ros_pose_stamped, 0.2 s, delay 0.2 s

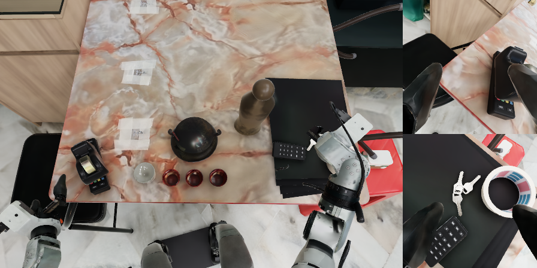R 272 -411 440, 21 -47 -86, -90 -43 1, 74. L 337 303 425, 86 16 -48, 35 -87 35, 75. Camera 144 -33 1080, 35 -9 -93, -25 -97 0
right_pose: {position: {x: 0.2720, y: -0.4108, z: 0.4397}, orientation: {x: 0.815, y: -0.514, z: 0.223, w: 0.146}}
right_gripper: {position: 0.0739}
left_pose: {position: {x: 0.3373, y: 0.3032, z: 0.4245}, orientation: {x: 0.824, y: 0.250, z: 0.506, w: 0.058}}
left_gripper: {position: 0.0746}

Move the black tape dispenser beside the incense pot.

right_pose: {position: {x: 0.2720, y: -0.4112, z: 0.4401}, orientation: {x: 0.815, y: -0.514, z: 0.223, w: 0.150}}
right_gripper: {position: 0.0746}
left_pose: {position: {x: 0.3974, y: 0.2386, z: 0.4756}, orientation: {x: 0.862, y: 0.188, z: 0.471, w: -0.011}}
